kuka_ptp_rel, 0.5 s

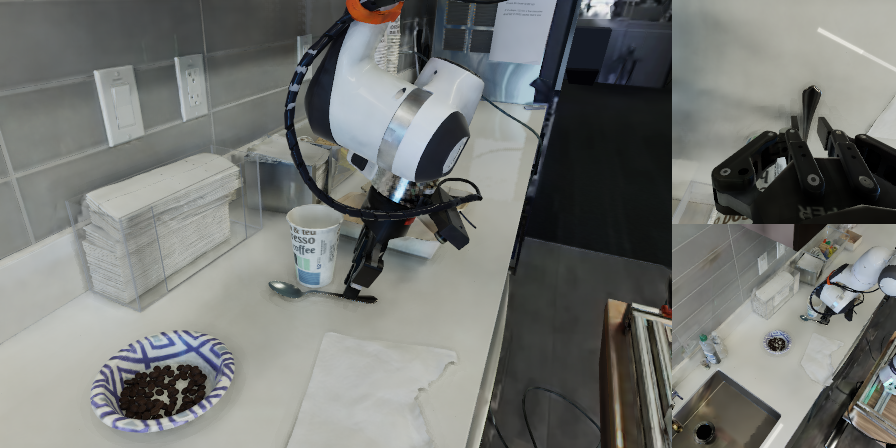R joints 12 21 -16 -141 90 166 -113, 469 -80 25, 31 12 -94, -39 92 -1, 28. Camera 237 459 435, 39 -80 -46, -89 -45 2

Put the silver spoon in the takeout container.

PTP_REL {A1 0.01, A2 0.90, A3 0.07, A4 0.65, A5 1.15, A6 -0.15, A7 -0.96}
GRIP(28.5)
